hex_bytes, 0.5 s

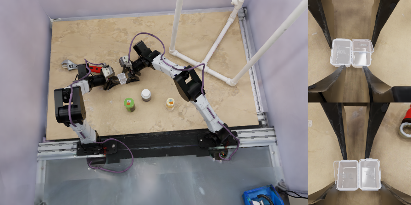R -163 1192 479, -83 43 -35, -39 1 92, 55. L -204 1184 458, 85 40 35, 40 -4 -92, 24. Camera 1215, -1 96 27, 100 1 0

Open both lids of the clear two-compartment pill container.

7FB8087F67F77FA8027268018108018037E27DCB95
